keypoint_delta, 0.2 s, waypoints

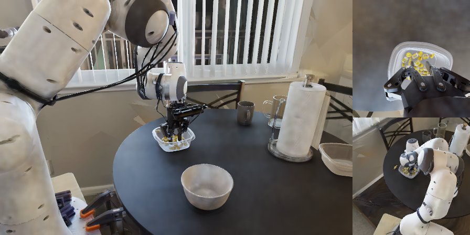R -5 511 938, 0 100 0, -83 0 -56, 45. Camera 541, 0 39 92, 100 0 0

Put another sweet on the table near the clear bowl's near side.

R499513497496499498503499503
